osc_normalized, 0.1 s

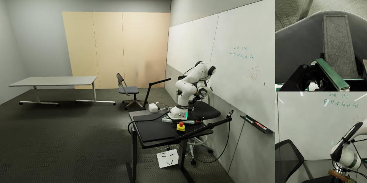R 391 385 -37, -38 53 -76, 68 72 16, 50. Camera -825 -1224 824, 23 91 -35, 97 -24 0

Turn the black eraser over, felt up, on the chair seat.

[0.040, -0.035, 0.030, 0.051, -0.116, 0.126, 0.77]
